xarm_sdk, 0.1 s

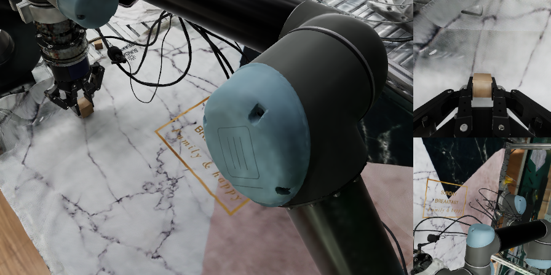R 760 200 22, 0 0 -100, 10 -100 0, 30. Camera 140 395 728, 43 -41 -81, -65 -76 4
arm.set_servo_cartesian([760.3, 199.8, 22.5, -180.0, -0.3, 5.6])
arm.set_gripper_position(287)

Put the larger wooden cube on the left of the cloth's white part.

arm.set_servo_cartesian([760.3, 199.7, 19.7, -179.9, -0.1, 5.7])
arm.set_gripper_position(0)
